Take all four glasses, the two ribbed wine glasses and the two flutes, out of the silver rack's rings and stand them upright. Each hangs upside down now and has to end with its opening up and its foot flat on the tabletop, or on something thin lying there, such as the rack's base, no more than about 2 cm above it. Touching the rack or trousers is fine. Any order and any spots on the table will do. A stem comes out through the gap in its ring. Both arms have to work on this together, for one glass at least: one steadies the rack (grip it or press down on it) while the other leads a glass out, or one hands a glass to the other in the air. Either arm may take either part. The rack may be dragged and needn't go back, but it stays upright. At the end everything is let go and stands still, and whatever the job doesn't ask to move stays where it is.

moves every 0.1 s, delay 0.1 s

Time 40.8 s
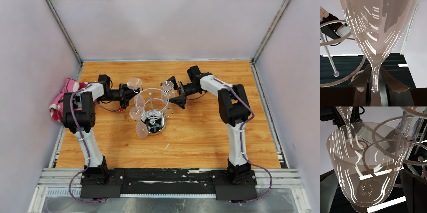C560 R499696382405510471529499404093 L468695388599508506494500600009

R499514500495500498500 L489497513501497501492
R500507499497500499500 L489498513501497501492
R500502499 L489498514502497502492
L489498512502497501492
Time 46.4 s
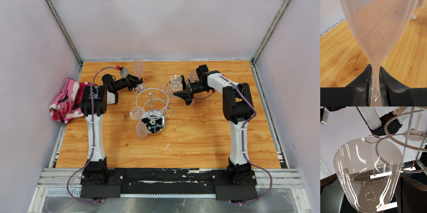C560 R508697389403510479520494402067 L466728430590494544544500410009

L504511502500497498492
L504511501499497499492
L504511501498497499492
L504511501497497499492
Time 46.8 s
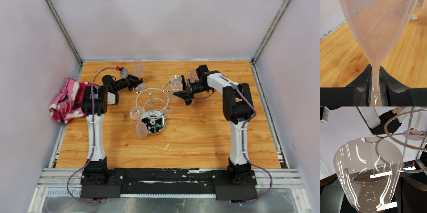C560 R508697389403510479520494402067 L466728431590493543544501410009

L504510501497497499492
L504510501497497499492
L504510501497497499492
L504510500497497499492
L503510499497498499492
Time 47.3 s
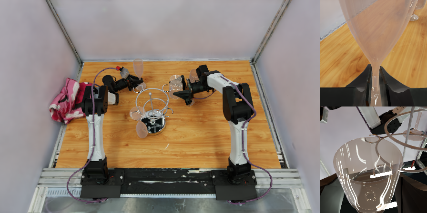C560 R508697389403510479520494402067 L467728431589493545545501411009

L502510498497499499492
L502510498497499500492
L502510498496500500492
L502510498496500500492
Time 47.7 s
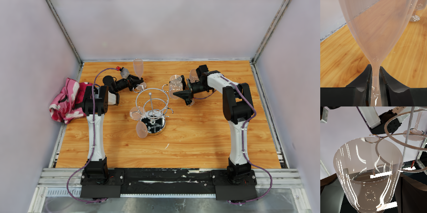C560 R508697389403510479520494402067 L467728432589492546546502411009

L501510497496500500492
L501510497496500500492
R509500490506502499490 L501510497496500500540
R519499480513504499490 L501510497496500500540
R528497469519506498490 L501508497497500500540
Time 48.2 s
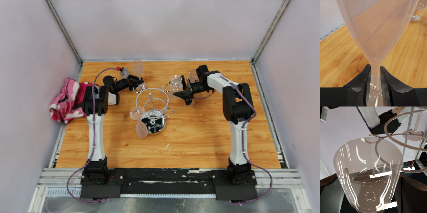C560 R509698387403510480520495402067 L467732431589494546546497411045

R534491467526507497490 L500494499502500500540
R525490479524506497490 L499481503506500500540
R513497489541501499490 L488473498506498501531
R503507496556496501490 L477468493505496502509
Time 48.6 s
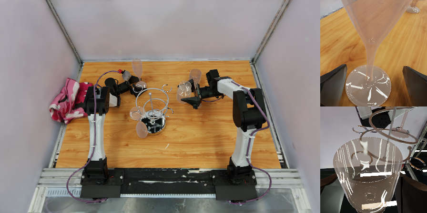C560 R518692379401511488514516402067 L468736430589497546546492412089

R500514499567493502490 L467461488503493504500
R499513501573493502490 L459452489503492507500
R499515502560494501490 L461454494504493507500
R500518500558494500490 L467460487499495507500
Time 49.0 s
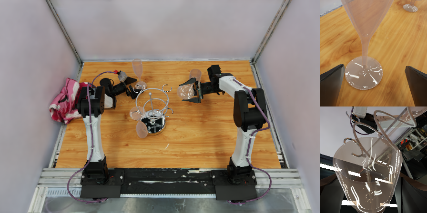C560 R519691379401511489516571432067 L459728424585501552552493415092

R499517502561494501490 L474470478493498507500
R499516503555494500490 L480481473489499505500
R499518502555494500490 L485479467487502503500
R499516503557494500490 L490478461486504501500
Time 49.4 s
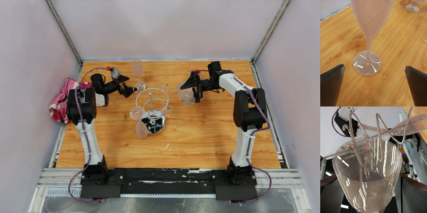C560 R519691379401511489513597479067 L452720419583510555556490418092

R498516502554494500490 L494482458484506499500
R498514502556494500490 L497480454483507497500
R498510502558493501490 L497479452483507496500
R497507502558494501490 L498481451482507495500
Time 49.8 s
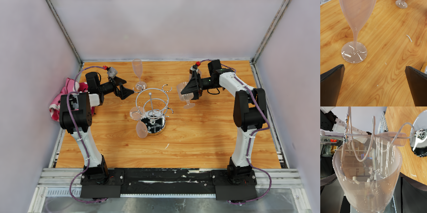C560 R519695379401511489508596528067 L451716408584518551554477419092

R491507509549495499490 L498479449482507494500
R485510516539497497490 L499478448482507492500
R481515521531499495490 L500479446482507492500
R479519525527501494490 L500478445482507490500
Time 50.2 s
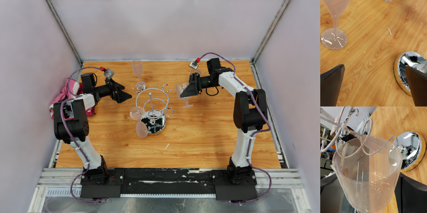C560 R516695381401512489502578563067 L450711396586524546551462423092

R479522529524503495490 L500476444483506489500
R479525531521504495490 L501476443483506488500
R479529532519506496490 L501475442483505487500
R478531533517507497490 L502473443483504485500
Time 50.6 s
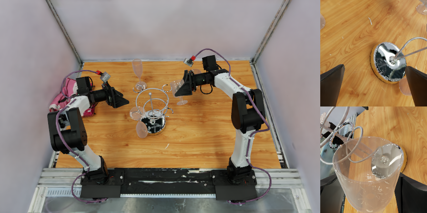C560 R510696387401514491501561580067 L449706383588526540548447430092

R479533533516508497490 L502473444483503484500
R478531535517509498490 L502472444483501483500
R477529536518509500490 L503471445484499482500
R479526534517509501490 L504472448485498482500
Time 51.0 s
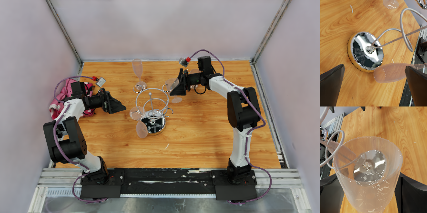C560 R505703393401514495502548588067 L448701369589524538543432441092

R476527537519510503490 L505476462469495476500
R474527540522512504490 L505480478452492470500
R472526543524513507490 L504485488436489465500
R471524543526513509490 L503487493426487462500
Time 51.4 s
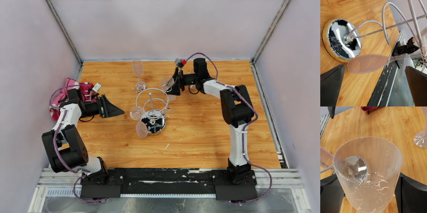C560 R498710401401510499503533595067 L449698361590522537533410471092

R472522543526514511490 L502487495422486461500
R473517545528514513490 L501486497421485461500
R478515541525513513490 L500484499420484461500
R483514536522513512490 L499484500420484460500
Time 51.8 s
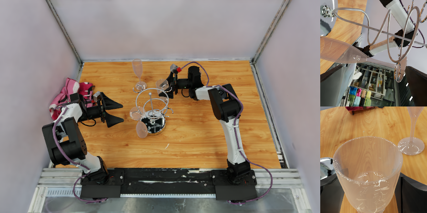C560 R491722408400502503503516599067 L449699360591522535506409542092

R490509526516512509490 L498484502419483460500
R494504520512511507490 L498485503419483460500
R496504516506510505490 L500485495437486466500
R496505516503510504490 L502484488457489473500
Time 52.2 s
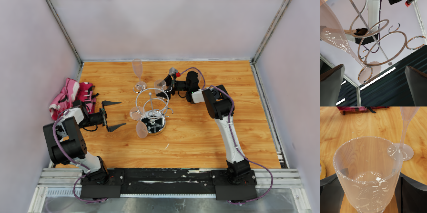C560 R489726411400496504504504600067 L450700358591522534474466590092

R496506515502510504490 L503483485475491479500
R497506514500510503490 L501483491487494484500
R497506513500510503490 L500484493491495486500
R497506513499510503490 L499485495493497487500
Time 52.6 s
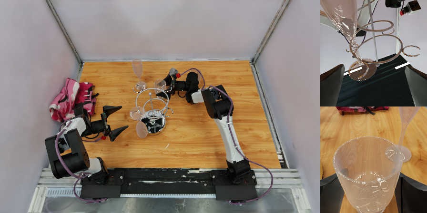C560 R489726411400495504504501600067 L452699353591520537465488593092

R497506513499510503490 L501487492494497487500
R497507513499510503490 L501487491495497487500
R497507513499510502490 L501487491495498488500
R497507513498510502490 L500485493496498488500
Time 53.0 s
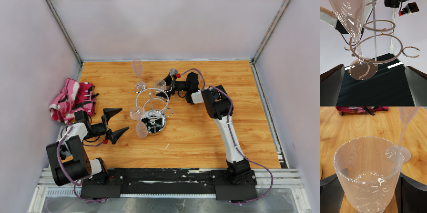C560 R488726412400494505505500600067 L454700350591518538462495592092

R498507511497509501490 L500486493496499488500
R500507510497508501490 L501487493496499489500
R502507508497506500490 L500486495498499490500
R502507505497504500490 L499487498499500491500
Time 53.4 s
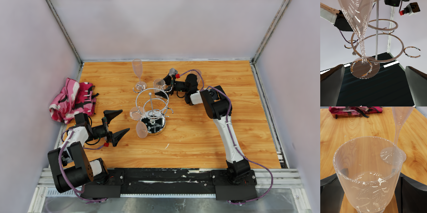C560 R487726414401492511511500599067 L454700348591517539461500592092

R502507503498502499490 L498487498500500491500
R502507501 L498488499500501491500
R502507500 L498488499500501491500
R502507499 L498489499501500493500
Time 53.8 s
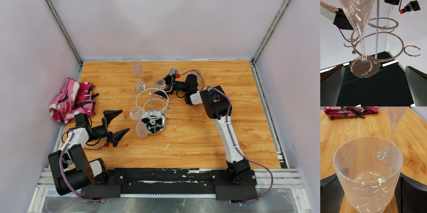C560 R487726415401491513513500599067 L454699348591515538461501592092

R502507499 L498489500502500495500
R502507499 L498491500502500497500
R502507499 L499494500
R501506499 L499497501
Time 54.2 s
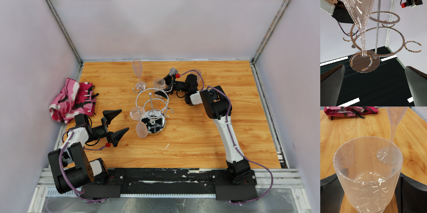C560 R487726415401491513513500599067 L454697348592510538461503592092

R501506498
R501506498
R501506499
R501506498
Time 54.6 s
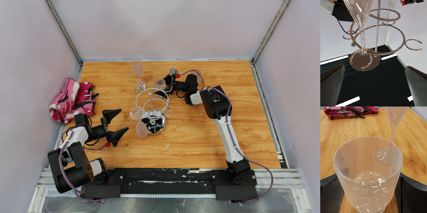C560 R487726415401491513513500599067 L454696348592509538461502592092

R501506498
R501506498
R501506498
R500506498498499499527 L510502501500506500460
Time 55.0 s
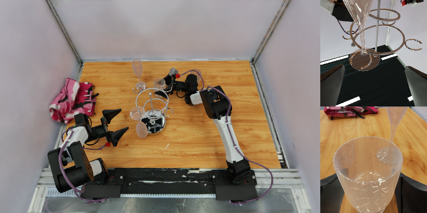C560 R487726415401491513513500599067 L454696348592509538461502592092

R500506498498499499527 L520503501500513500460
R501506498498499499526 L529504502500518500471
R500495499 L534503502501521501500
R511476499506502501500 L533502501502520501500
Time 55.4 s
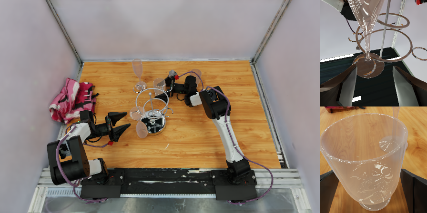C560 R488733414401496513513509599093 L461697348597509523476505597053

R522468498506504500500 L533501501502519501500
R533458497506505497500 L528502500502515500500
R538440503508507496500 L523502498502512500500
R530437507510505497500 L515502498502507500500
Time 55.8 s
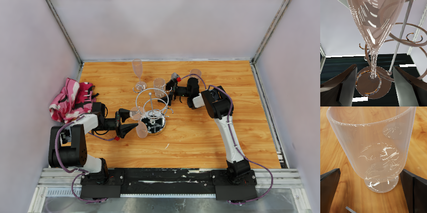C560 R495733411402502518518513598093 L470698349599509506494504600053

R525437504509504497500 L510500500501505500500
R521446500506503495500 L508500500501504500500
R521455496502502494500 L508501500501504500500
R517461497503502496500 L507501499500504501500
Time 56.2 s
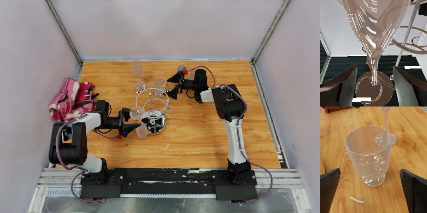C560 R502720412403506522522508597093 L472698349600509502498503600053

R514460499504501498500 L506501498
R510465498504501499500 L505500498
R508466497504501500500 L504501496
R508463498505501501500 L504502495
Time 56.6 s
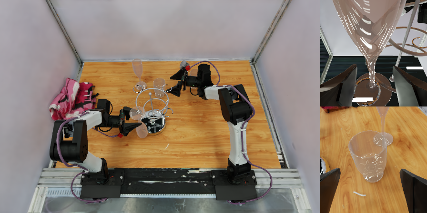C560 R505715412403510523524509597093 L472697350600509501499502600053

R508461499506501501500 L504502496
R508462499506501501500 L504502496
R507464499506501501500 L503502497
R506465500507500502500 L501502498
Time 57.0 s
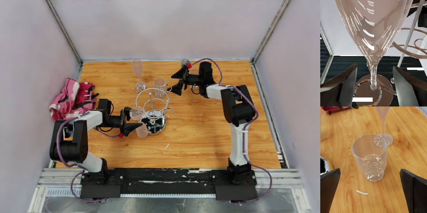C560 R507711412403510524525510596093 L473697349600509499501503600053

R506465500507500502500 L501502498
R506465500507501502500 L500502499
R505466501507501502500 L500502499
R503466501508500502500
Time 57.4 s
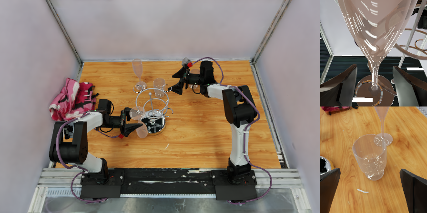C560 R508709412404511525526511596093 L474698349600509499501503600053

R503468501508500502500
R503471501508500502500
R502470501508500502500
R503470502509500502500
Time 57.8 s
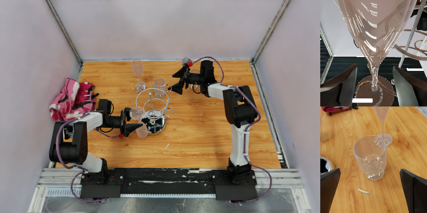C560 R508709411404511525526511596093 L474698349600510499500503600053

R502472501508500502500
R501479501507500502500
R500489501504500501500
R499498501
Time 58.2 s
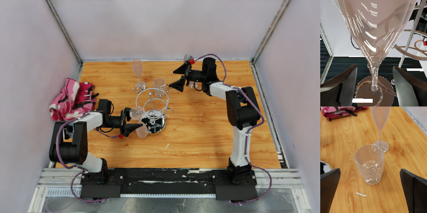C560 R508701412404508526526504596093 L474698349600510499500503600053

R499502500
R499502500
R499502500
R499502500
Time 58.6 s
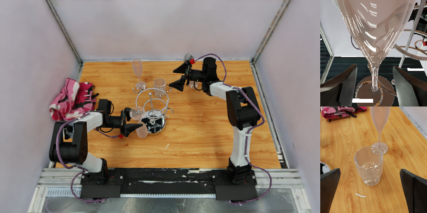C560 R508701412404507526526504596093 L474698349600510499500502600053

R499502500
R499503500
R499503500
R499503500
R499502500
R499502500
R499503500
R500502500
R500502500
R500502501
R500502500
R500502500 L501500500500501499460
R500502500 L502500500500502499460
R500502500 L502500500500502499460
R500502500 L502499500499501499485
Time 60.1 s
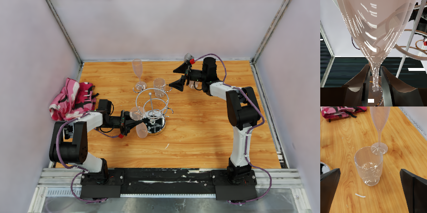C560 R508701412404507526526504596093 L474699348600510499501502600009

R500502500 L502498502500501499492
R499502500 L501498502500501500492
R500502500 L500493500500500500492
L499488499
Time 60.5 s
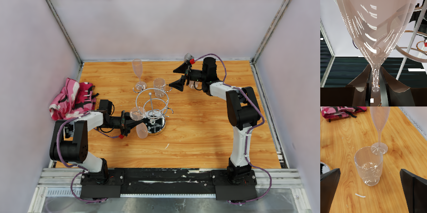C560 R508701412404507526526504596093 L474698348600510498502503600009

L497486497500498500492
L495483495
L492484493502496500492
L489489491499494500492
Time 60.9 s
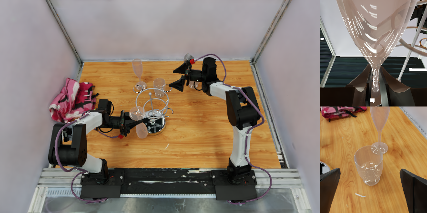C560 R508701412404508526526504596093 L474695346600510498502502600009

L486493491500492500492
L485498487499491500492
L484501486497490500492
L484502486496489500492
